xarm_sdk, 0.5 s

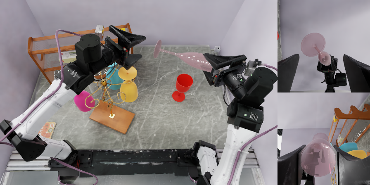R 240 -257 447, 95 30 -7, -4 -11 -99, 53. L 293 -18 461, 70 -71 -8, -1 -12 99, 89. Camera -189 -3 949, 51 -2 -86, -1 -100 2
right.set_servo_cartesian([240.0, -256.7, 447.0, -94.0, -5.5, -72.1])
right.set_gripper_position(500)
left.set_servo_cartesian([293.1, -18.1, 461.1, 94.7, -5.4, 44.4])
left.set_gripper_position(841)

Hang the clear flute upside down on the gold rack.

right.set_servo_cartesian([237.6, -247.7, 469.2, -90.1, -0.5, -70.2])
right.set_gripper_position(364)
left.set_servo_cartesian([291.5, -38.5, 471.0, 90.5, -0.4, 41.4])
left.set_gripper_position(847)
